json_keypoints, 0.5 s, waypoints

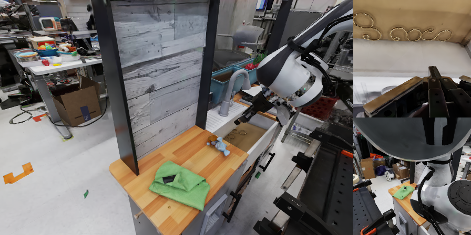R 616 -231 27, 47 14 -87, -18 98 6, 0. Camera 366 390 449, 59 -58 -56, -68 -73 4
{"arm": {"points": [559.4, -248.0, 131.4, 617.4, -241.4, 26.1, 613.7, -221.5, 27.3]}}

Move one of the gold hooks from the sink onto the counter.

{"arm": {"points": [569.7, -308.8, 96.5, 606.0, -334.2, -17.0, 607.4, -292.1, -18.1]}}
